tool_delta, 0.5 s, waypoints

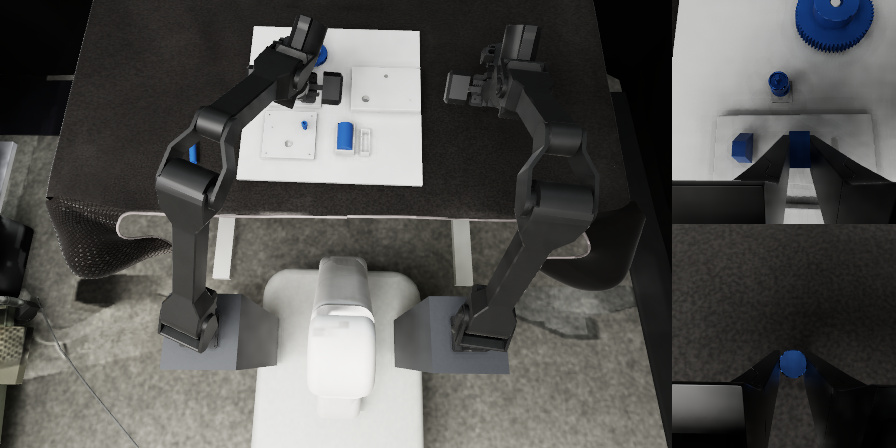R 311 798 533, 7 84 54, 99 0 -14, 13. L -88 800 546, -6 87 49, 100 9 -4, 9. Camera 838, 0 96 29, 100 0 0

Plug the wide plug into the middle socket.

R500500500500500500495 L498500503492505496494
